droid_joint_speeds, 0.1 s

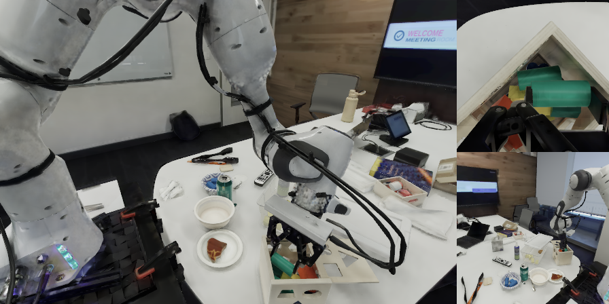R joints -12 40 -14 -116 -1 138 -40, 446 -251 134, -33 -3 -94, -27 96 6, 60. Camera 133 -493 636, 46 76 -46, 85 -52 0

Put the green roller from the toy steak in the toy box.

[-0.01, 0.00, 0.01, -0.01, -0.01, 0.02, 0.00, 0.78]
